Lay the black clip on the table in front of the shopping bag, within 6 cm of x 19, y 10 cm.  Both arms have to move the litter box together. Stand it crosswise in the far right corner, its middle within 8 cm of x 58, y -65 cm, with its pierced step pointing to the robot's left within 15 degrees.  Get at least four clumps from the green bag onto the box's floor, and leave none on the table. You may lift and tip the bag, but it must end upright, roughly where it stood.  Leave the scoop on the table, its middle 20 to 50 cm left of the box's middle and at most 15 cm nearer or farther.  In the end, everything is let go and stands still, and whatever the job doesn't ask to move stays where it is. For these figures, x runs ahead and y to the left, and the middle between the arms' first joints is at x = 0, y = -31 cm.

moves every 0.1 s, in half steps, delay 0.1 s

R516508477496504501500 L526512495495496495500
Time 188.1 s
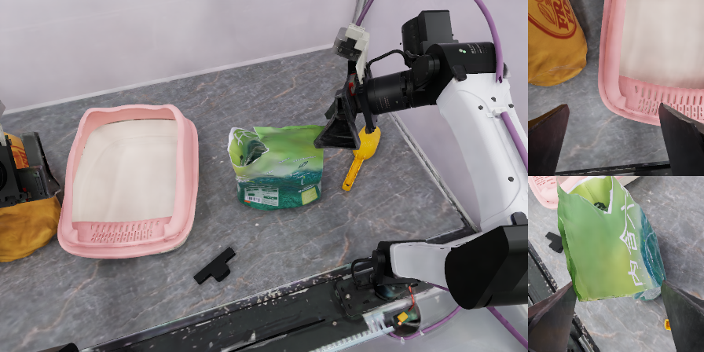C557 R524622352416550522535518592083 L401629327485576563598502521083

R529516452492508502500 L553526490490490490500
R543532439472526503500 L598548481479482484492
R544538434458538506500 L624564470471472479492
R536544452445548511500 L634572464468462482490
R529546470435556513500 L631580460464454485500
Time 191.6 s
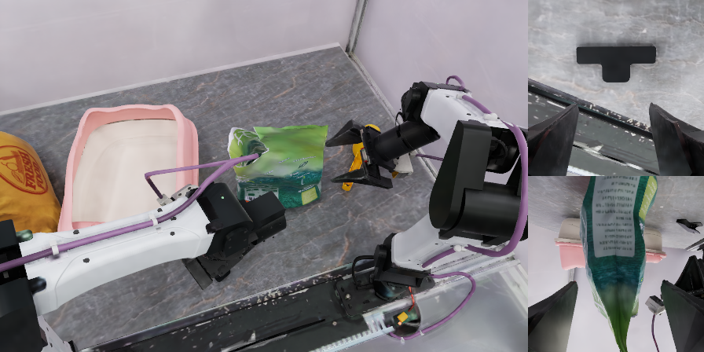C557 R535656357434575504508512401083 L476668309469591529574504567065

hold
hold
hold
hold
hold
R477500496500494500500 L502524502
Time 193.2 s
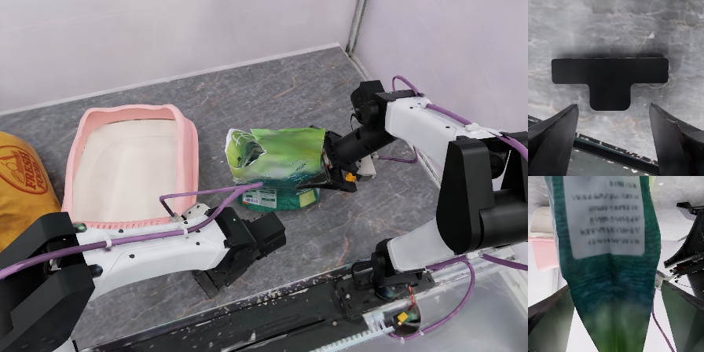C557 R516656353432574496515508401083 L477685309470591529574503567065

R504496509507504497500 L496510499
R504496509509502496500 L493510497
R504496509509502496500 L493510497
R504496509509502496500 L493510497
R503498507507502497500 L495506497
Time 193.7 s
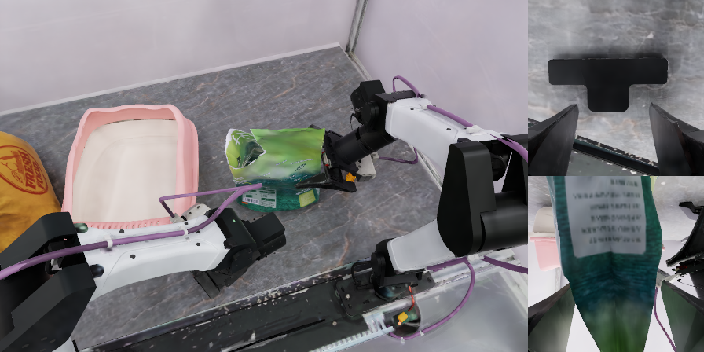C557 R516656353433574497514508401083 L478686309470591529574503567065

R503502506 L498502498
R500502502 L498500500
R500502500
hold
hold
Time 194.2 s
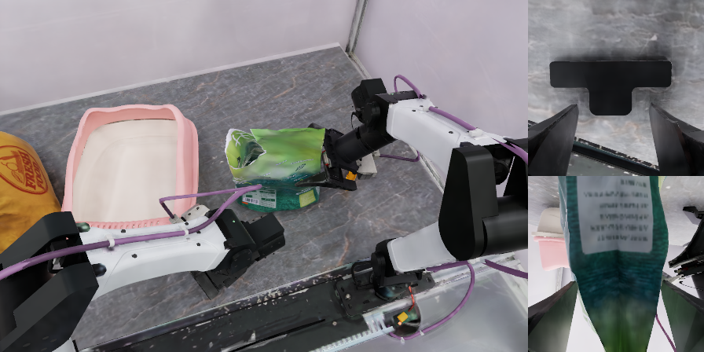C557 R516656354434575500513512402083 L477687309469591529574504567065

hold
hold
R500500500498500500460 L500500498498500500460
R500500500498498500460 L500500498498500500460
R500500500498498500460 L500500498498500500460
R500500500498498500460 L500500498498500500465
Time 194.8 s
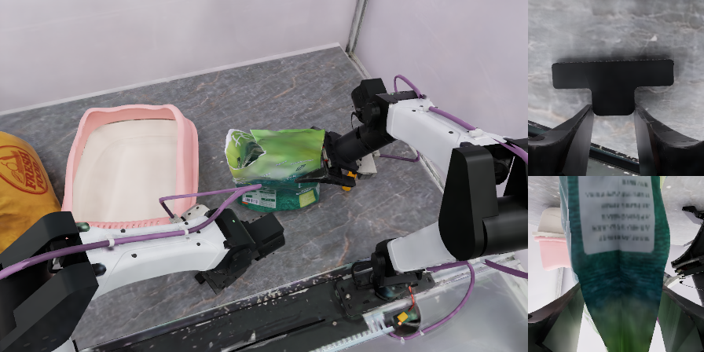C557 R516656354434575500513512401066 L477687309469591529574504567036

R500500500498498500460 L500500498498500500465
R500500500498498500460 L500500498500500500465
hold
hold
R513490495492506479490 L500470498
R529480490483514456490 L500442498
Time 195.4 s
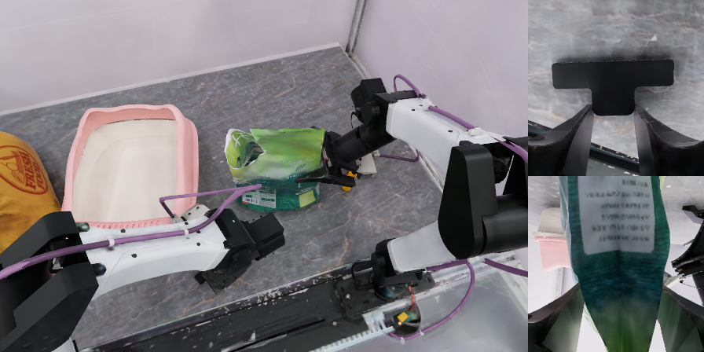C557 R516656354434575500513511401066 L477687309469591529574504567036

R521446524507518429490 L462428471487490494490
R511418557531520410490 L429418451479482488490
R488400586562514412490 L386432428470472481490
R477390612585510426490 L357458414464466483490
R458378620600508450490 L347480414465464486490
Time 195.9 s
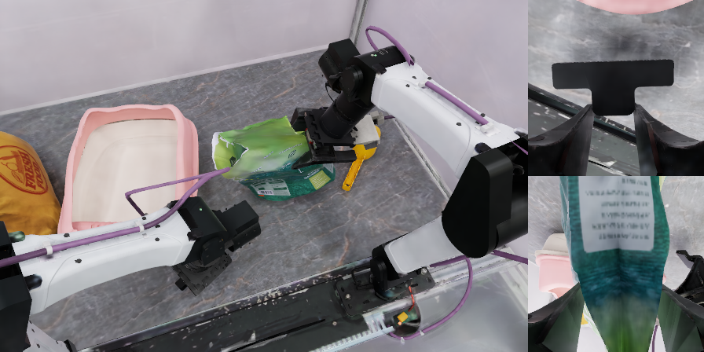C557 R514647357465593506519513403066 L469679305472594519569506572036

R444364621609506464490 L348488422467462488490
R421342615619506483490 L350488440478460492490
R399318618628506498490 L348486452489460496490
R376294618633508515490 L344496463503460507490
R361268615638508528490 L341504470511460516490
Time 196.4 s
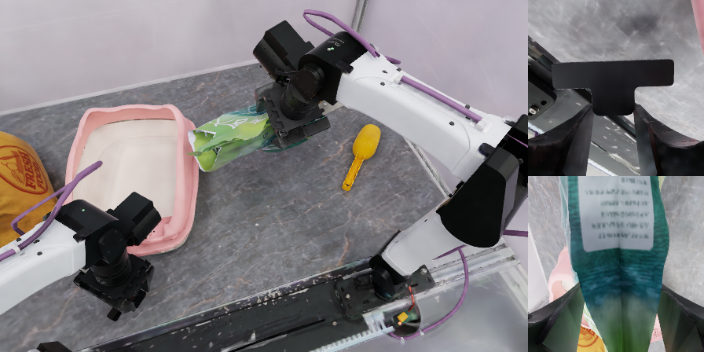C557 R500634367489585551542550425066 L434676293478597494539514591036

R359266605638508530490 L336508483517462525490
R367264593634508531490 L331506498521464533490
R392298572622514521490 L327500521519470535490
R416336551611520513490 L326496536515476538490
R445380529596526502490 L352516543510486533490
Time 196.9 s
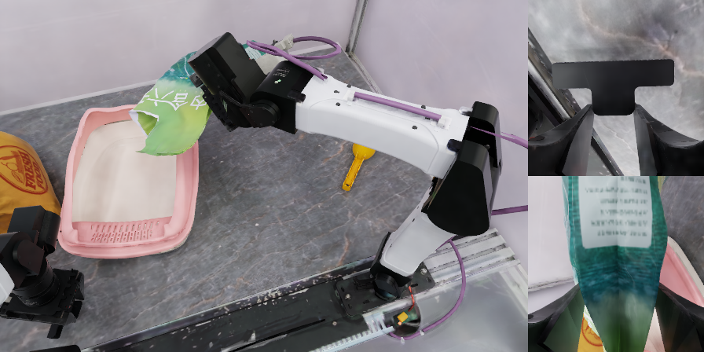C557 R472620375478547585553579470065 L403677288472596493503509600036

R462412512582528494490 L377536546508494529490
R473420499572530492490 L419542542509502525490
R482414493564532494490 L448544535510506520490
R489400488558534497490 L465530527510504518490
R493402483554534496490 L470520524509504517490
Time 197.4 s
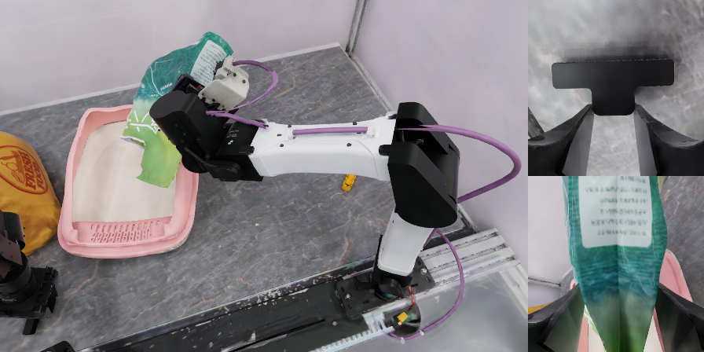C557 R459626372481523596573568498065 L389685291466594490496509600036

R492402479548528497490 L473510519507502515490
R490402478544522497490 L480506510504502511490
R488398480543510502490 L483504507502500510530
R484394483542502508490 L485504505502500510530
R484414489534496516490 L485504505502500510528
